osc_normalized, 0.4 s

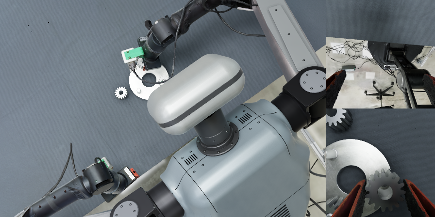R 393 -33 57, 12 32 -94, 94 -33 0, 42. L 94 253 93, -20 -10 -98, 7 -99 9, 91. Camera 53 138 1361, 13 -10 -99, -59 -81 0

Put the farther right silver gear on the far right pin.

[0.001, -0.002, -0.036, 0.000, 0.000, 0.000, 0.39, 0.000, 0.000, 0.000, 0.000, 0.000, 0.000, -1.00]
